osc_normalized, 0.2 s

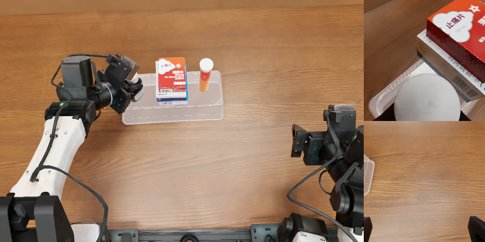R 235 -280 235, 76 0 -65, 0 -100 0, 93. L 393 146 176, 55 -57 -61, -69 -72 4, 33. Camera 30 31 907, 33 -1 -94, -3 -100 0

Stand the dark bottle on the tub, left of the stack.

[0.000, 0.000, 0.000, 0.000, 0.000, 0.000, -0.94, 0.010, 0.002, -0.058, 0.002, -0.015, 0.004, 0.46]
